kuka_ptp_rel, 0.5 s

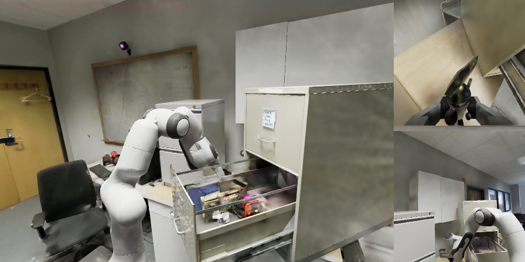R joints -17 27 11 -114 -53 153 130, 656 -74 227, 33 -32 -89, -73 -69 -2, 24. Camera -338 -563 783, 81 54 -23, 54 -84 -5

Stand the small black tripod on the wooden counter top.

PTP_REL {A1 2.50, A2 4.73, A3 -3.39, A4 1.64, A5 -4.41, A6 2.96, A7 4.81}
GRIP(16.7)
